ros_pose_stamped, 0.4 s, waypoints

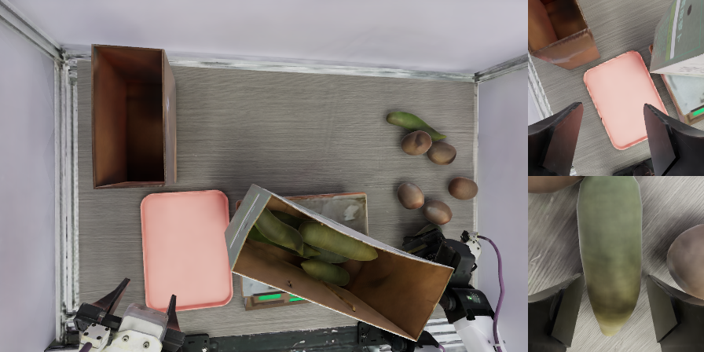R 238 -374 22, 30 -42 -86, -79 -61 2, 65. L 283 290 381, 71 -29 -64, -38 -93 0, 65. Camera 455 204 852, -1 -17 -99, 0 -99 17
right_pose: {position: {x: 0.2382, y: -0.3742, z: 0.0219}, orientation: {x: 0.866, y: -0.423, z: 0.234, w: 0.127}}
right_gripper: {position: 0.0655}
left_pose: {position: {x: 0.2834, y: 0.2900, z: 0.3806}, orientation: {x: 0.888, y: -0.173, z: 0.419, w: 0.083}}
left_gripper: {position: 0.0650}

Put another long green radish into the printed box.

right_pose: {position: {x: 0.2402, y: -0.3736, z: 0.0215}, orientation: {x: 0.869, y: -0.419, z: 0.236, w: 0.118}}
right_gripper: {position: 0.0561}
left_pose: {position: {x: 0.2836, y: 0.2900, z: 0.3805}, orientation: {x: 0.888, y: -0.173, z: 0.418, w: 0.084}}
